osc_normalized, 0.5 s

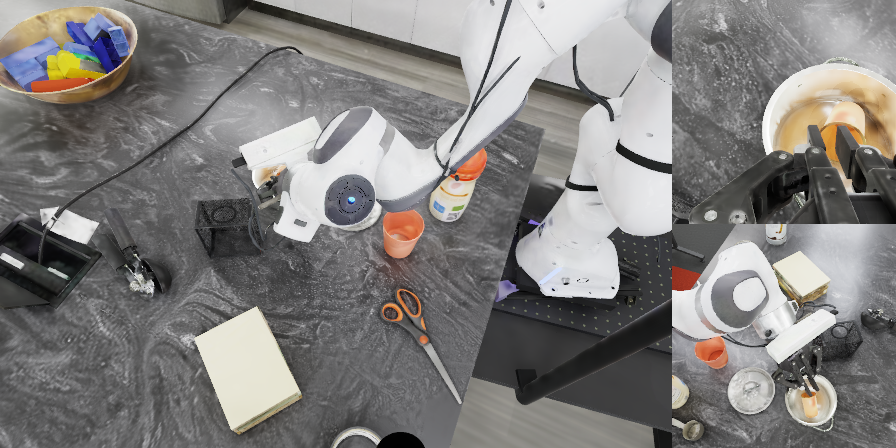R 597 84 61, 54 -51 -67, -69 -72 -1, 16. Camera 344 576 737, 14 -52 -84, -96 -27 0

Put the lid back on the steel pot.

[-0.069, 0.011, 0.213, 0.054, 0.044, -0.144, 0.63]
